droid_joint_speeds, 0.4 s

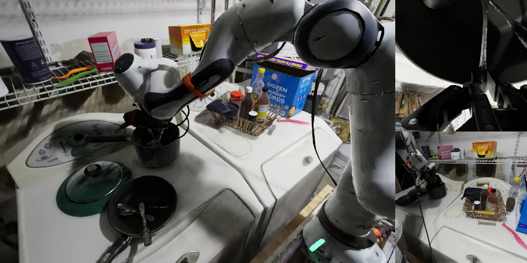R joints 17 25 13 -99 -43 117 107, 636 220 114, 27 -44 -86, 82 57 -4, 16. Camera 13 526 557, 64 -50 -58, -60 -80 3

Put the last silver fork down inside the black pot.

[-0.04, 0.03, 0.01, -0.01, 0.08, 0.07, -0.06, 1.00]
